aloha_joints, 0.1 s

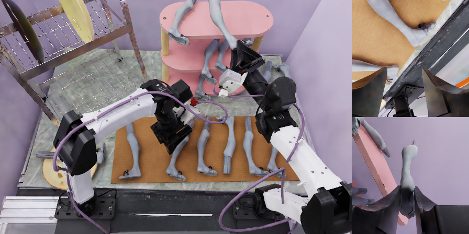R joints 15 64 49 34 -22 -68, 367 -170 422, 75 59 30, -7 -37 92, 21. L joints -50 104 93 -72 15 4, 184 27 145, -12 -26 -96, -80 -54 25, 57. Camera -184 19 944, 52 -2 -86, 0 -100 3
[-0.869, 1.821, 1.618, -1.252, 0.258, 0.077, 0.65, 0.254, 1.112, 0.852, 0.586, -0.391, -1.186, 0.24]

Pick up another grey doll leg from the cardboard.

[-0.877, 1.909, 1.663, -1.189, 0.084, -0.105, 0.65, 0.202, 1.173, 0.984, 0.380, -0.281, -1.146, 0.00]
